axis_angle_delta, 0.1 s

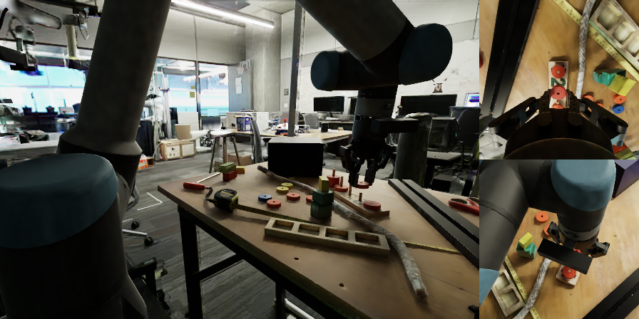R 592 -55 74, 5 10 -99, -89 46 0, 33. Camera -1 -319 250, 61 76 -21, 78 -63 -2

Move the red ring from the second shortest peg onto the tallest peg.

position: 0.2 0.4 0.1; gripper: 0.0
